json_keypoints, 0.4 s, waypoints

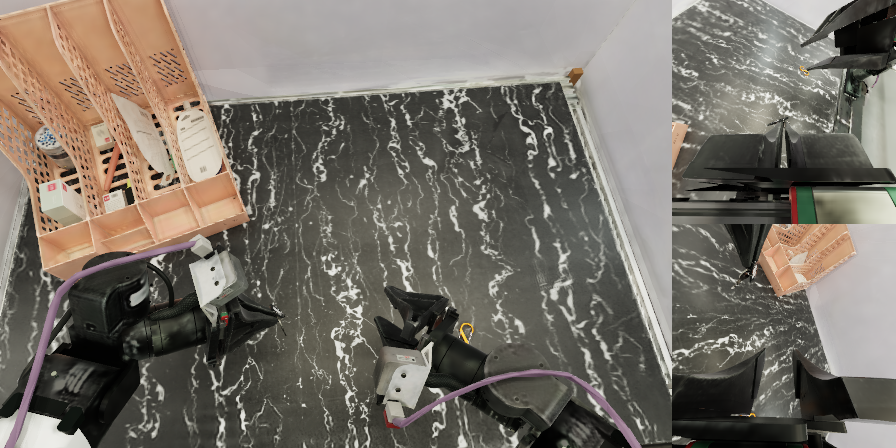R 265 -69 183, 60 75 -27, 69 -32 65, 42. L 268 85 179, 23 -90 -38, -91 -34 25, 1. Camera 156 4 750, 38 -3 -92, -8 -100 0
{"right": {"points": [192.7, -159.4, 215.7, 243.5, -59.4, 162.9, 286.4, -79.2, 203.5]}, "left": {"points": [239.8, 192.5, 224.7, 258.3, 81.5, 181.8, 277.5, 88.7, 176.6]}}

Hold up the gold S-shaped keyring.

{"right": {"points": [185.2, -161.0, 219.1, 235.4, -69.9, 151.7, 283.9, -100.1, 175.4]}, "left": {"points": [235.4, 220.1, 240.5, 262.2, 119.6, 179.9, 278.9, 129.2, 174.7]}}
